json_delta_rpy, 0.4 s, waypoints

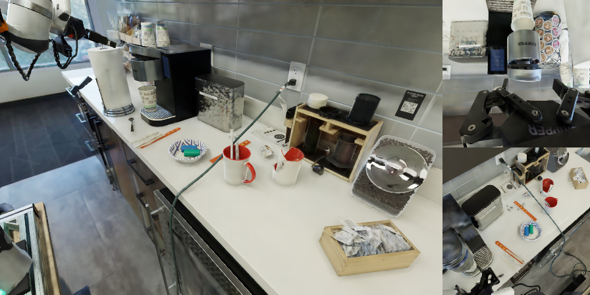R 518 475 370, 88 11 -47, -11 99 3, 88. Camera 242 -586 515, 53 65 -54, 78 -63 1

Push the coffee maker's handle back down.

{"arm": {"position": {"x": 1.7, "y": 6.5, "z": 15.4}, "rotation": {"roll": 1.3, "pitch": 0.1, "yaw": 0.3}}}
